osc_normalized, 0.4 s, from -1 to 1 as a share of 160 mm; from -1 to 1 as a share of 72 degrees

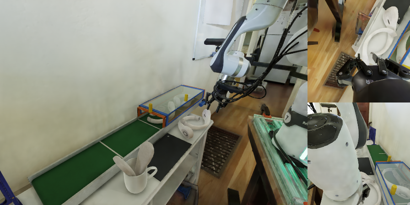R 278 -322 94, 20 16 -97, 95 19 23, 53. Camera 318 571 514, 33 -85 -42, -93 -36 0

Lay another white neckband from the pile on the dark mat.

[-0.002, -0.002, 0.007, 0.000, 0.000, 0.000, -0.22]
